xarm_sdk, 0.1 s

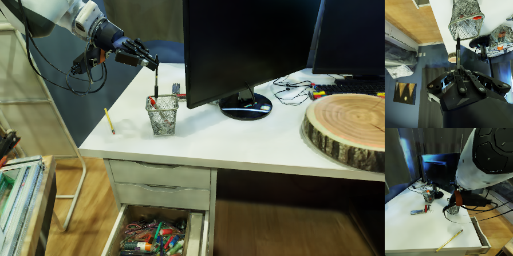R 363 -391 239, -44 -76 -48, 87 -50 -1, 14. Camera -317 -314 492, 79 -21 -57, -27 -96 -1
arm.set_servo_cartesian([362.6, -390.5, 239.3, -179.4, 61.5, 60.7])
arm.set_gripper_position(137)

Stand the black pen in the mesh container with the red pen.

arm.set_servo_cartesian([370.4, -390.5, 189.5, -180.2, 61.1, 60.0])
arm.set_gripper_position(4)
